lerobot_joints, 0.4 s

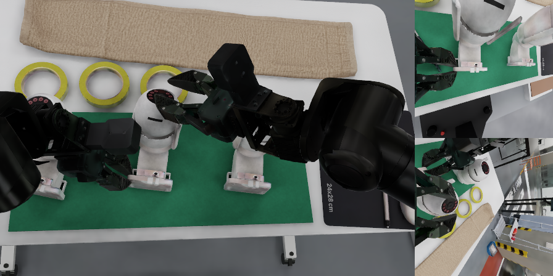R joints -54 -58 63 -123 -72 37 -10, 480 -40 206, 52 63 -58, 77 -63 1, 33. L joints -44 41 -65 -114 2 49 -60, 367 31 57, -8 -47 -88, -99 13 2, 10. Camera 152 -3 851, 35 -15 -93, -5 -99 14
{"right_j1.pos": -53.7, "right_j2.pos": -58.0, "right_j3.pos": 63.2, "right_j4.pos": -123.1, "right_j5.pos": -72.4, "right_j6.pos": 37.4, "right_j7.pos": -10.2, "right_grip.pos": 34, "left_j1.pos": -44.4, "left_j2.pos": 40.5, "left_j3.pos": -65.0, "left_j4.pos": -113.6, "left_j5.pos": 2.3, "left_j6.pos": 49.2, "left_j7.pos": -60.2, "left_grip.pos": 10}

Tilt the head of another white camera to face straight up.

{"right_j1.pos": -52.0, "right_j2.pos": -58.6, "right_j3.pos": 63.8, "right_j4.pos": -124.9, "right_j5.pos": -71.9, "right_j6.pos": 36.4, "right_j7.pos": -12.0, "right_grip.pos": 34, "left_j1.pos": -44.4, "left_j2.pos": 40.5, "left_j3.pos": -65.0, "left_j4.pos": -113.6, "left_j5.pos": 2.3, "left_j6.pos": 49.2, "left_j7.pos": -60.2, "left_grip.pos": 0}
